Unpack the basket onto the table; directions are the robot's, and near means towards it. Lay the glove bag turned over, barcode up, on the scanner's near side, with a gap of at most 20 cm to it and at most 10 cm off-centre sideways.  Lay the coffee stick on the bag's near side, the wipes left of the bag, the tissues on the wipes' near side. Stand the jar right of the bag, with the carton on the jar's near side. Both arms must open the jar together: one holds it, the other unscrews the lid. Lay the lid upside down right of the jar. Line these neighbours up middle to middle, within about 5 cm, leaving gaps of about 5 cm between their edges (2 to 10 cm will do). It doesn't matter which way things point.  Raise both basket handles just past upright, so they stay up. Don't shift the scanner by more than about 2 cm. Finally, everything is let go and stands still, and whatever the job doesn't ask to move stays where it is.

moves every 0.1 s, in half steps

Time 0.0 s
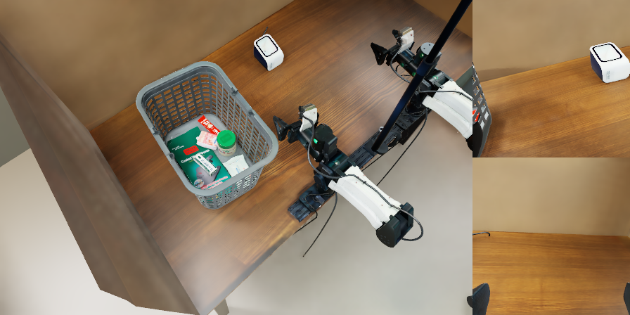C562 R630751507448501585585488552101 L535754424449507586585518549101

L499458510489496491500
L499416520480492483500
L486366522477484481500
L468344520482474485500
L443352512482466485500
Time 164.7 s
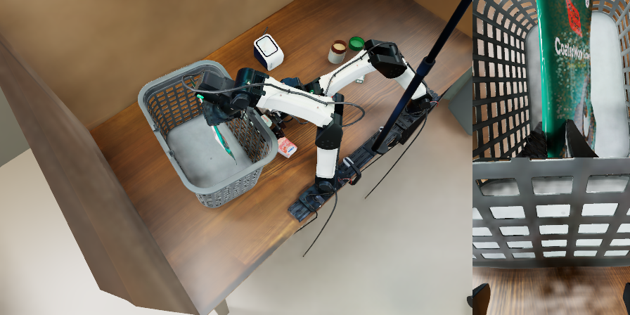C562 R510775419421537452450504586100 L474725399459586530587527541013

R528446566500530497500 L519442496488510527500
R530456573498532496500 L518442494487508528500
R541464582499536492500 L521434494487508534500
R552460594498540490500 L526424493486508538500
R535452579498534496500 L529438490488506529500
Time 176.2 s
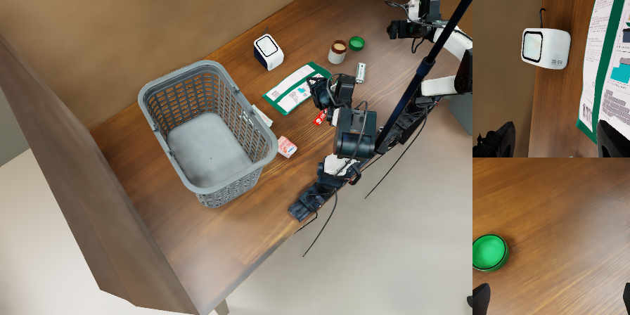C562 R655761531491566574599500513100 L558764464455536582536591480055

L408432516528444476496
L406434515527444478500
L405438514525444479500
L405446514524446478500
L403452510522446480500
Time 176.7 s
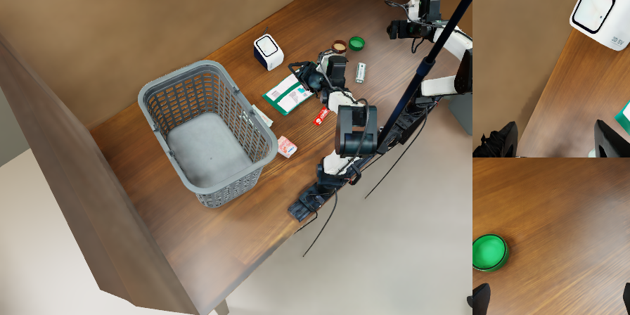C562 R655761531491566574599500513100 L540750468434531568549587507052

L403452510525446479500
L403452507527446481500
L402452504527446484500
L401454500529446485500
L400454497530446486500
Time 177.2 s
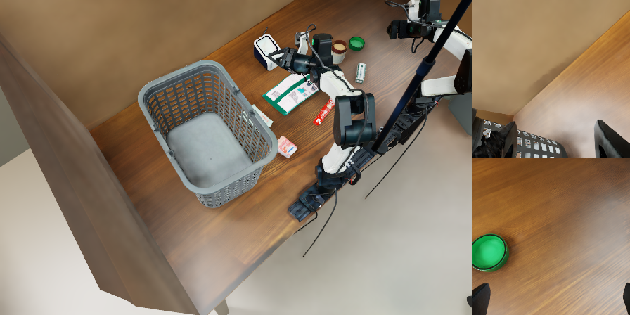C562 R655761531491566574599500513100 L521737470418530549550579536052

L406460494529450488500
L410464492527452489500
L430478493522460492500
L431480492522460492500
L427480488522460492500
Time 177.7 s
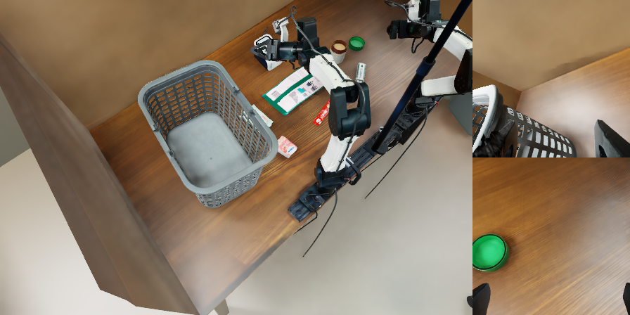C562 R655761531491566574599500513100 L506728470410530531543570558052

L434482489522464495500
L429482485524462497500
L425484484522460495500
L434490486518464497500
L432490482523462498500
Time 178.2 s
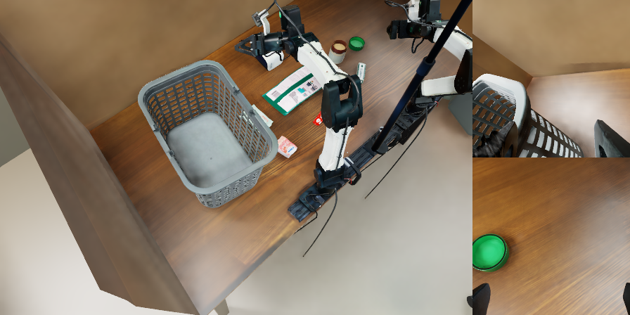C562 R655761531491566574599500513100 L492722467406530515531560574052

L427492478524458499500
L437496481521464500500
L433502475526462501500
L432504472526460501500
L441508474523466501500
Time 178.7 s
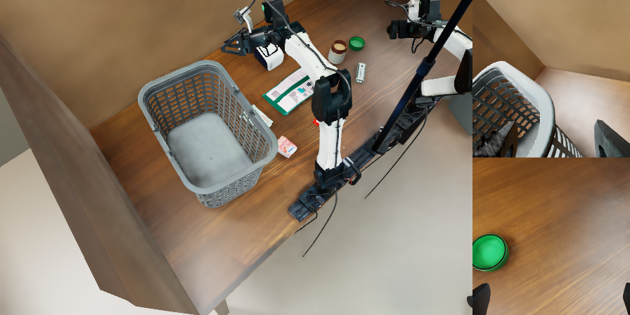C562 R655761531491566574599500513100 L480718462405531498514549586052

L447516473521466502500
L455520475519470503500
L454520477519470503500
L458522478516474503500
L470520485512480505500
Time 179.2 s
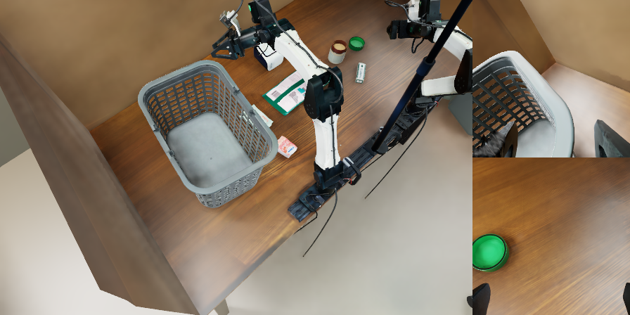C562 R655761531491566574599500513100 L472718458406531488501538592052

L476522488510480503500
L479524490509480502500
L476528488510478503500
L475530487510478503500
L476528485510478503500
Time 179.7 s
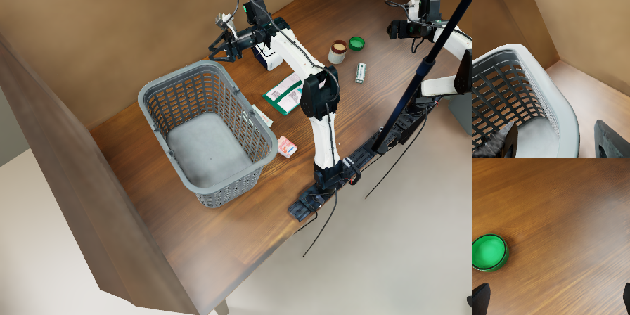C562 R655761531491566574599500513100 L470720456407532482493532594052

L476526485512478505500
L481522489509484505500
L485520493505488504500
L488520495500490503500
L488520495497490503500
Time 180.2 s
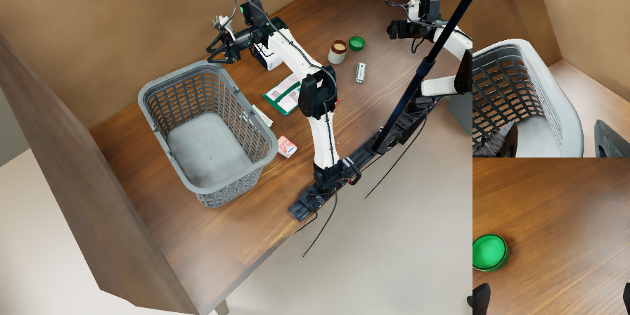C562 R655761531491566574599500513100 L469720455408532480488527596052

L488520495496492502500
L490520497496492502500
L491518498497494500500
L494510498
L497502497
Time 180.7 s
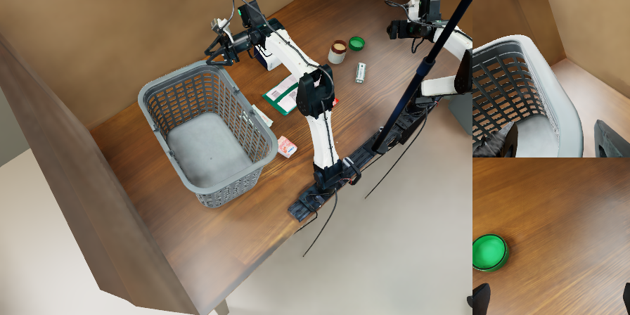C562 R655761531491566574599500513100 L467723455408531476485528595052

L500498497
hold
hold
hold
L495500503483500499500
L489498507469500497500
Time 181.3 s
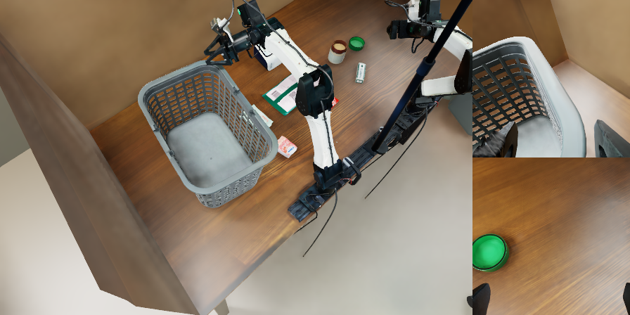C562 R655761531491566574599500513100 L467722454408531475484528595052

L485500508454500495500
L485500508448500493500
L486496507445498493500
L485492506446498496500
L486492507446500496500
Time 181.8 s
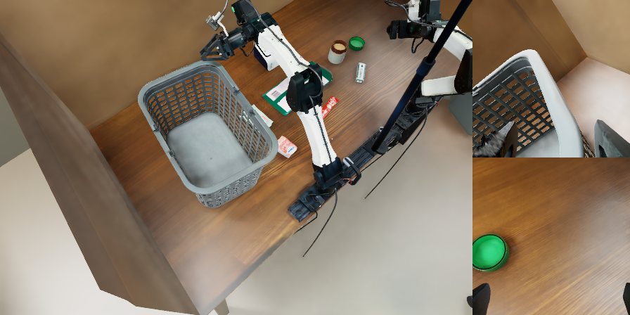C562 R655761531491566574599500513100 L463723457409524465485557581052

L488492505444500495500
L486492507443500494500
L485492506441498492500
L485494506440498491500
L485496506440498491500
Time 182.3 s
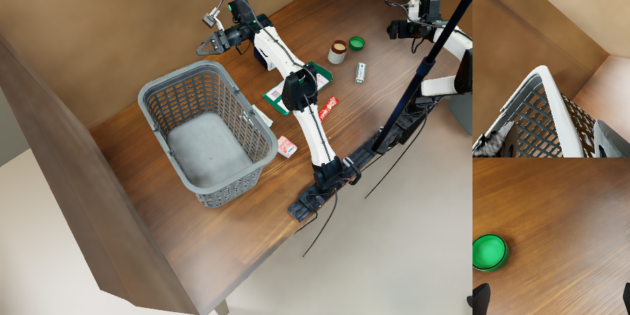C562 R655761531491566574599500513100 L460721459410513459484577562052

L491514495447498489500
L501536483448498485500
L510512469463500487500
L516474459478500492500
L519450456491500498500
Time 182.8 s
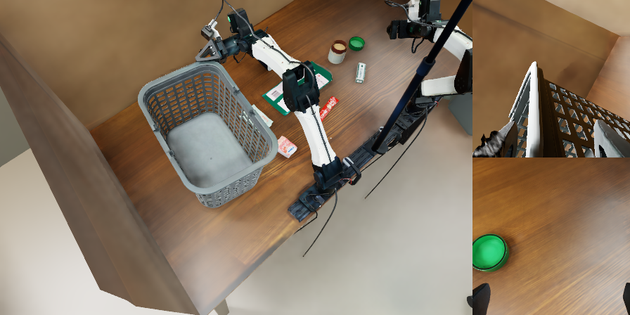C562 R655761531491566574599500513100 L458731459410509456489591541052

L518450457
L514454468
L511458478
L509452484
L509442484
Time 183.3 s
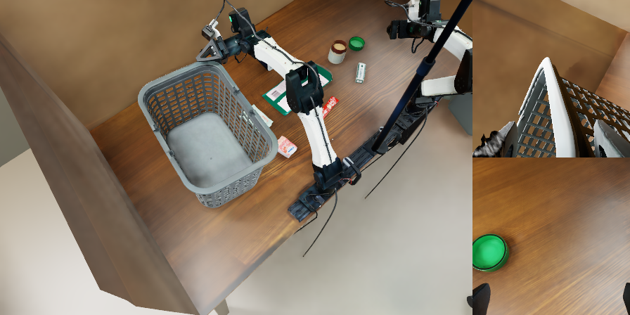C562 R655761531491566574599500513100 L459727455411508456489592539052

L510424482
L510410479507502504500
L508420481509502505500
L508422481514500509500
L510432479511498509500
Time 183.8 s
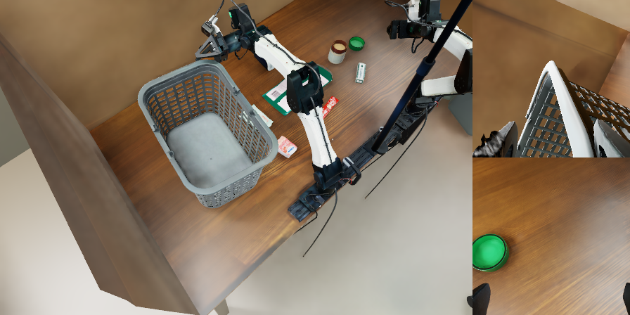C562 R655761531491566574599500513100 L459723455410510457492592538052

L510442479509498508500
L510444479508498506500
L510444479508498506500
L510450482508498506500
L507464485506498505500
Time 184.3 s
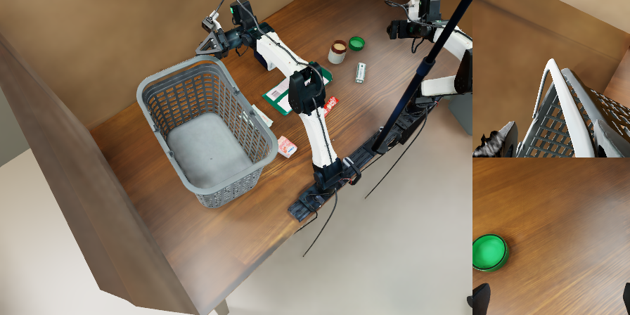C562 R655761531491566574599500513100 L460716453410509457489590541052

L504484493
L498504499
L497512503
L497512503
L496512505
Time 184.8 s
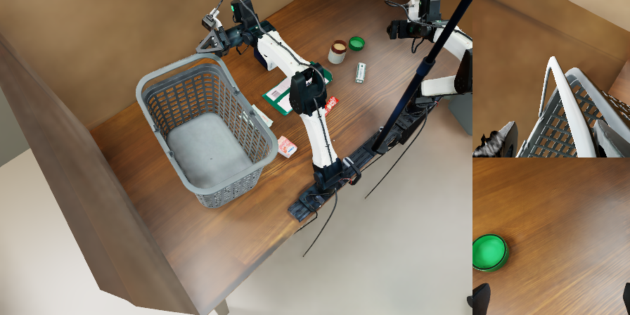C562 R655761531491566574599500513100 L461714452411508456488590542052

L498512506
L498512506
L498512506
L498512506
L498510506
L498510506
L504488495506506500500
L510466485513510503500
L519446469525514505500
L529422454533518507500
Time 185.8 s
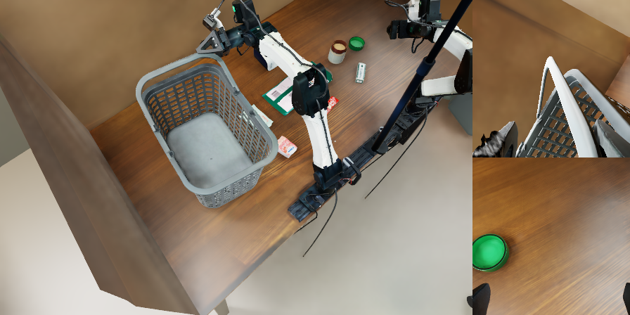C562 R655761531491566574599500513100 L462712450409510460489588547052

L535414443543518510500
L535422440549516513500
L535440443552516513505
L532456446552516510505
L536464442552516507500
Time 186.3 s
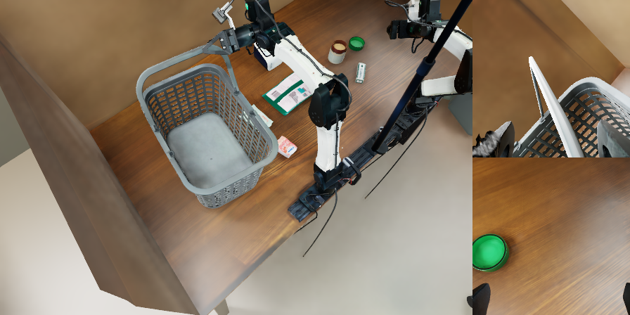C562 R655761531491566574599500513100 L468698439405513471488569571057

L540466437552516507500
L544470432549512507500
L542478438543510505500
L532488453533508504500
L527498465527508502500
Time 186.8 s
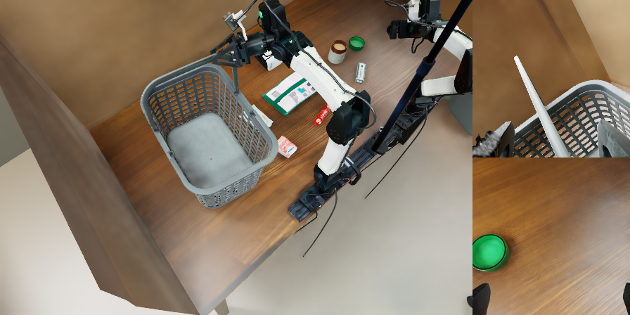C562 R655761531491566574599500513100 L476691425404515478488548587057

L523506472521508500500
L522506474518508500500
L518506481514508499500
L516508484511506499500
L514508486511506499500
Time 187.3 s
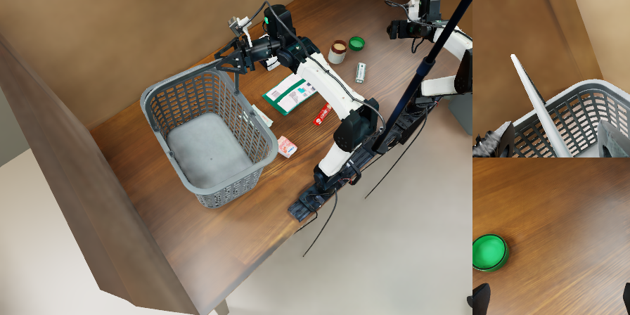C562 R655761531491566574599500513100 L479690421403516481489540591057

L514510486508506499500
L514510486508506499500
L514510486508506499500
L514508486508506499500
L512508492508506499500
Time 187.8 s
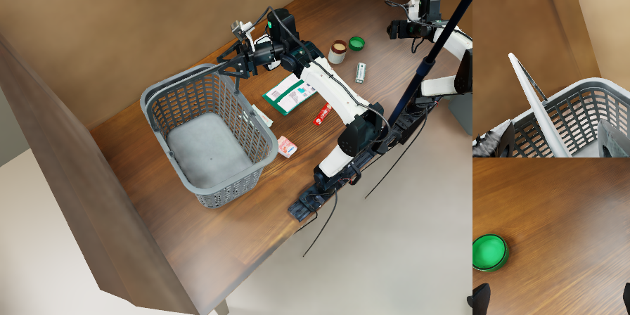C562 R655761531491566574599500513100 L480690418403517482489536593057

L510508495506506500500
L507510501504506498500
L506512502503506497500
L506512502503506497500
L506510502501506498500
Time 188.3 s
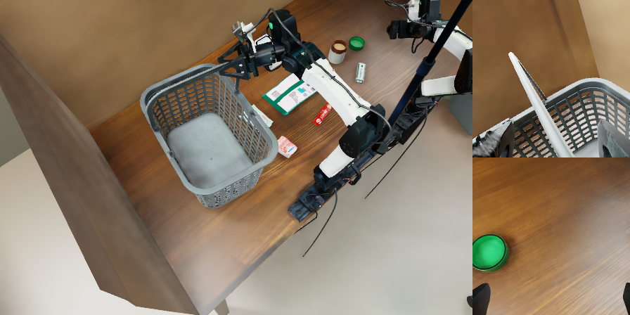C562 R655761531491566574599500513100 L481690417403517483490534594057

L504508501
L502506504
L499504504
hold
hold
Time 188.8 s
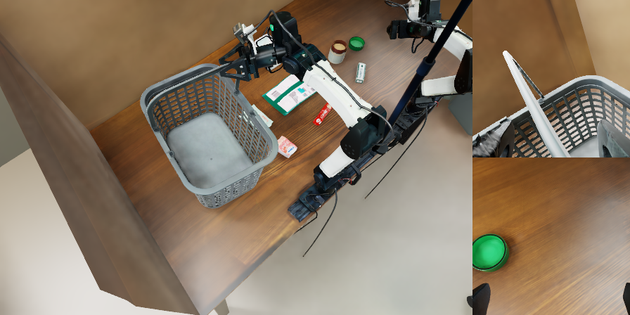C562 R655761531491566574599500513100 L481692417403518485492534594057

hold
hold
L508500512500508500500
L518502523500514500500
L536486525500530500500
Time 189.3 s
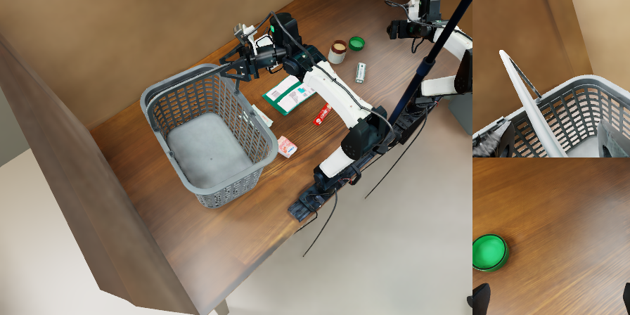C562 R655761531491566574599500513100 L482692418402518488495533594057

L552466523500542500500
L560440503513534498500
L561430486522520492500
L540432465532504493500
L524438444541490495500
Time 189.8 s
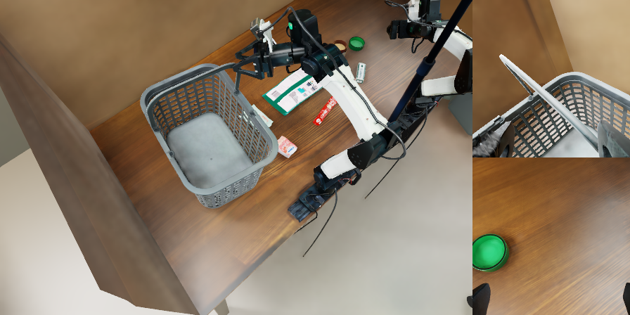C562 R655761531491566574599500513100 L492684416403523503510529595057

L513454435539486494500
L502474426538482493500
L499492423535480493500
L498506422533482491500
L499502452525488495500
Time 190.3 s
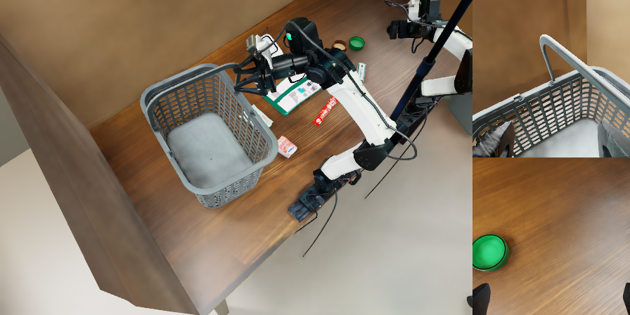C562 R655761531491566574599500513100 L492683398405531493496510599057

L499516455524490494500
L494534451521488491500
L493548437520486486500
L498536459516492490500
L497538463516492490500
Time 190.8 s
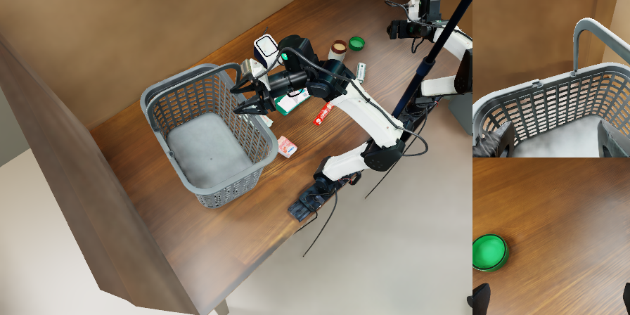C562 R655761531491566574599500513100 L491689385408537486485499599057

L498544456517490489500
L494552442519486487500
L497538463516490490500
L497540466518492491500
L496546458518490491500
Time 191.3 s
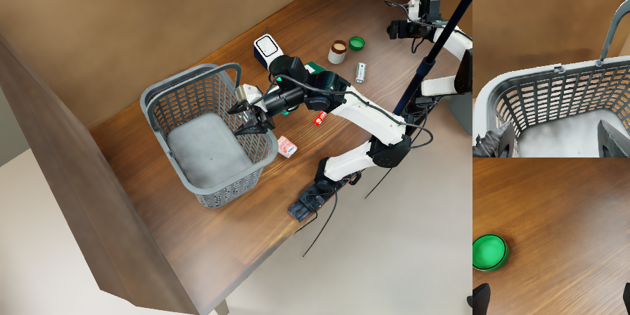C562 R655761531491566574599500513100 L490697375413545481475493597057

L498554443519486490500
L498536465515492492500
L496538468518492491500
L497546461518490491500
L496556452519488490500
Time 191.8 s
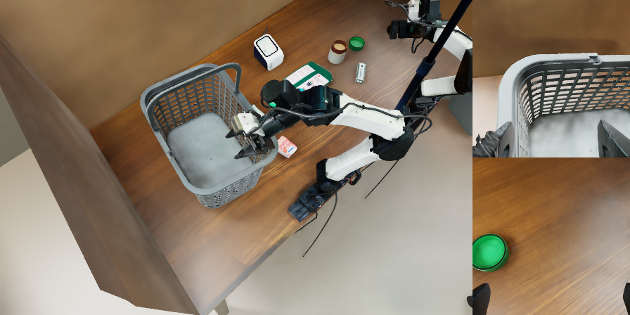C562 R655761531491566574599500513100 L490707362419553475463486592057

L496542468516492493500
L497534479515494494500
L496532483515494494500
L496534483515494494500
L494530485512494495500
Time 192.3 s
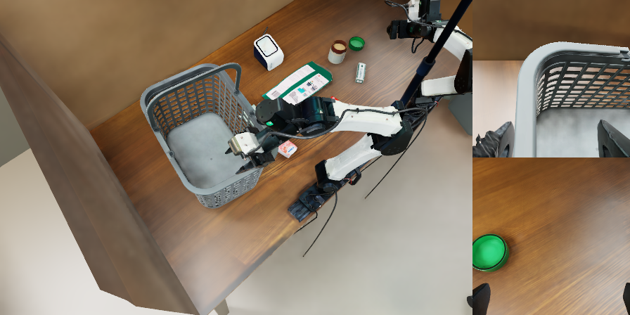C562 R655761531491566574599500513100 L490715354424560474454480587057

L495528490511496496500
L494524492508496496500
L494522492508496496500
L494518492508496496500
L494520492507496495500
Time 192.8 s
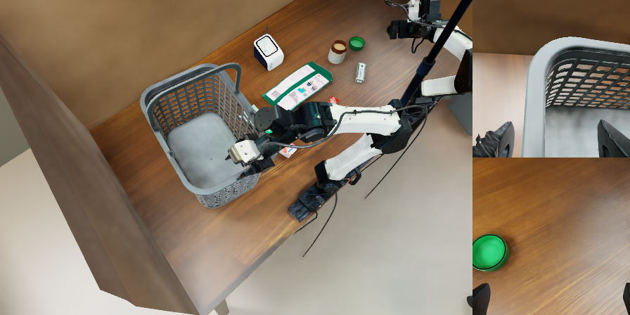C562 R655761531491566574599500513100 L491718352426562474451477584057

L494522492507496495500
L492520494507498495500
L493516496505498497500
L492512501
L493510502
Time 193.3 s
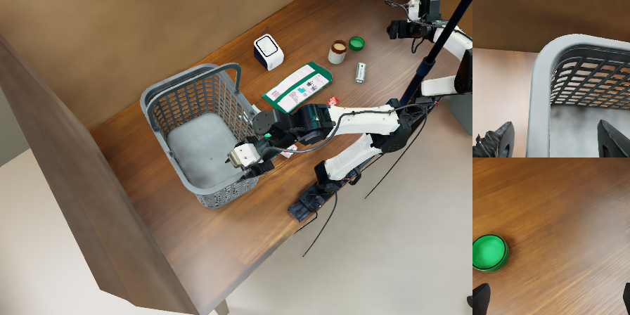C562 R655761531491566574599500513100 L491720351427563474450476583057

L493508502
L493508502
L494506500
L496502502
hold
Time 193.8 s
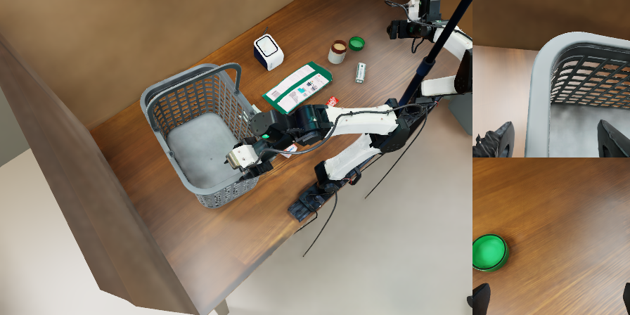C562 R655761531491566574599500513100 L490721351427564475449475583057

hold
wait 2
L500498494511500509500
L499496489521498518500
L502500488530496523500
L507500495535498527500
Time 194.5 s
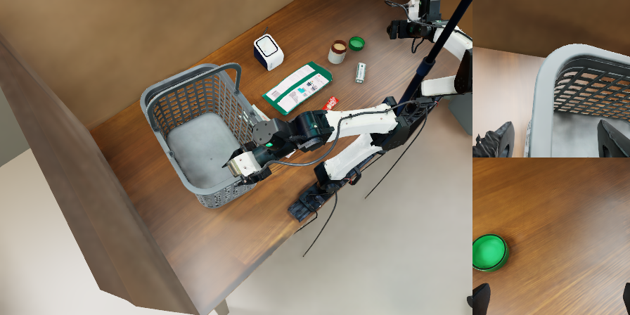C562 R655761531491566574599500513100 L488721348422559478449463578057

L507496498538500529500
L507498501539500528500
L505498504539502528500
L505498504541502529500
L506496502541502529500
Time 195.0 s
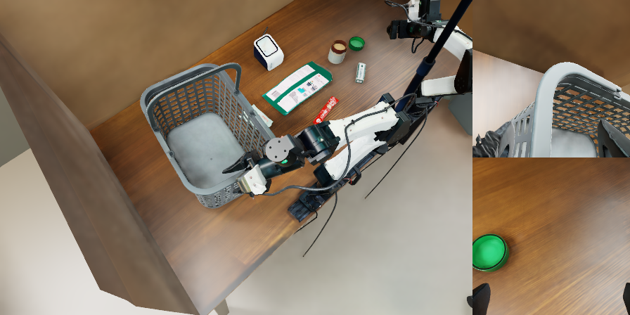C562 R655761531491566574599500513100 L488721344412546486457437564057

L507496504542502528500
L506496505542502528500
L505498504542502528500
L505506510533502520500
L506512515522502511500
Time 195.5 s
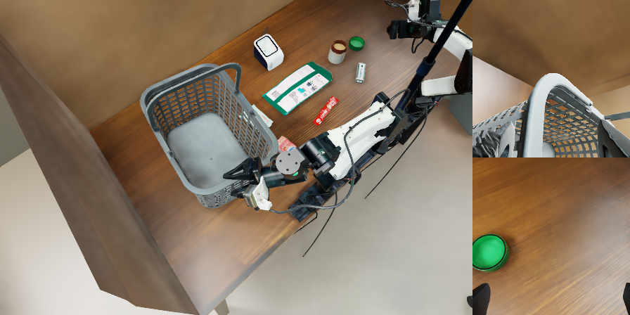C562 R655761531491566574599500513100 L488721342405532493469417547057

L506514515515502507500
L504512511509502505500
L504514511507502504500
L505508510
L506502508
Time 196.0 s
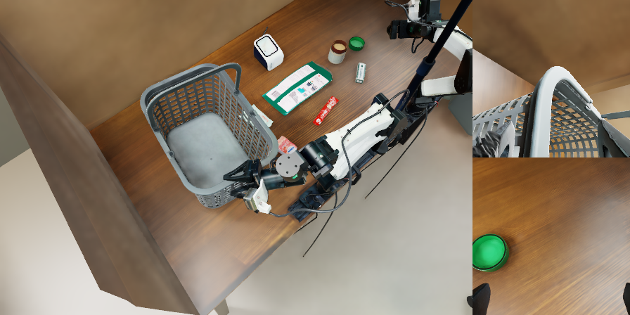C562 R655761531491566574599500513100 L487724343405530495470414541057

L506496508
L505496507
L505496507
L505498507
L503498505
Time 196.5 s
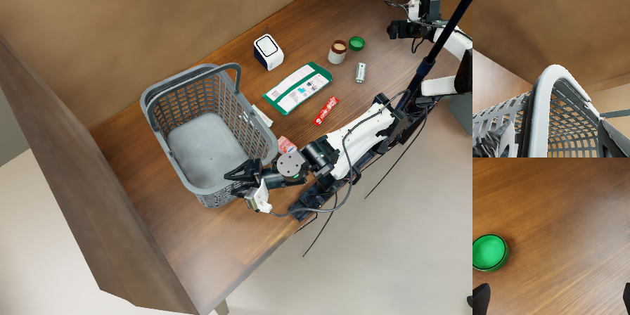C562 R655761531491566574599500513100 L488724344405529495471414541057

L503498503
hold
hold
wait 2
L496500505
L493500512
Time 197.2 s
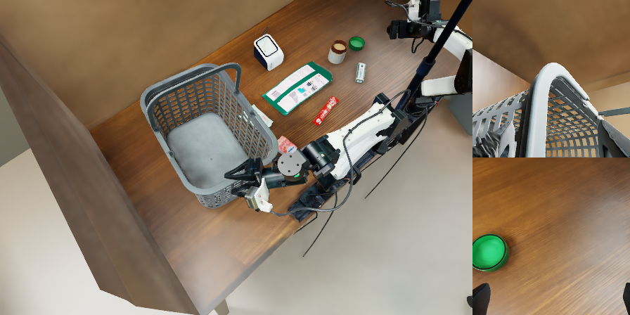C562 R655761531491566574599500513100 L488724344404529496472413542057

L490500515
L488502514
L489502509500494500500
L489502509500492500500
L493492505500494500500
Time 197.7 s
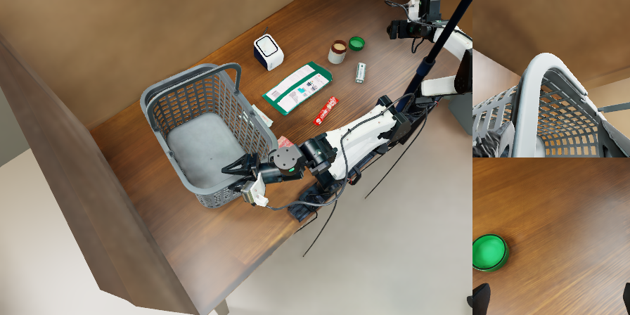C562 R655761531491566574599500513100 L486724348404529497472414543057

L496484502
L495470503502500501500
L493458505
L492440506499504502500
L489430509499508504500
